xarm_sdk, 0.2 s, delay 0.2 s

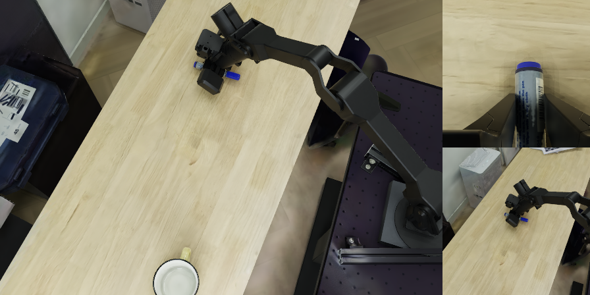R 579 -262 17, 60 1 -80, -1 -100 -2, 17. Camera 335 333 1057, 12 -35 -93, -95 -32 0
arm.set_servo_cartesian([579.2, -261.9, 17.1, -178.4, -36.8, -1.6])
arm.set_gripper_position(171)

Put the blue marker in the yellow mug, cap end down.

arm.set_servo_cartesian([523.7, -237.2, 26.9, -178.4, -23.7, -1.7])
arm.set_gripper_position(161)
